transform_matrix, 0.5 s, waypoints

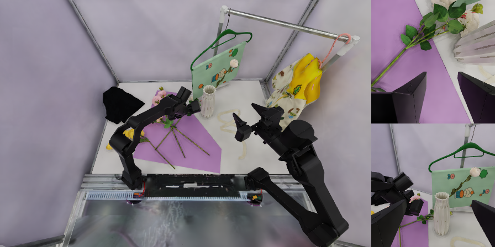R 204 -191 391, 86 49 -11, 50 -87 -1, 86. L 372 28 129, 41 -30 -86, 10 -93 37, 39. Camera -110 13 855, 49 3 -87, 1 -100 -3
right matrix: 0.104 0.495 0.863 0.204 0.046 -0.869 0.493 -0.191 0.993 -0.011 -0.113 0.391; gripper: 0.086
left matrix: 0.909 0.096 0.407 0.372 0.232 -0.926 -0.299 0.028 0.348 0.366 -0.863 0.129; gripper: 0.039

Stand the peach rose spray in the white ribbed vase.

right matrix: 0.117 0.495 0.861 0.206 0.053 -0.869 0.492 -0.190 0.992 -0.012 -0.128 0.390
left matrix: 0.771 0.628 0.105 0.336 0.636 -0.768 -0.074 0.083 0.034 0.123 -0.992 0.074; gripper: 0.038
